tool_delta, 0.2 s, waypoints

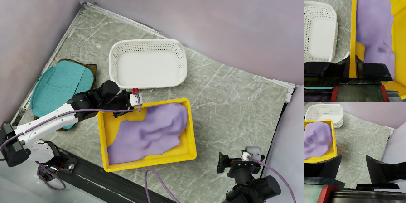R 292 981 96, -3 44 90, 100 2 2, 86. L -82 1059 288, 74 66 14, 17 1 -99, 14. Camera 1241, 0 96 29, 100 0 0

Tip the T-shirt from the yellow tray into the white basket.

R500500500500500500500 L508446487507491511486
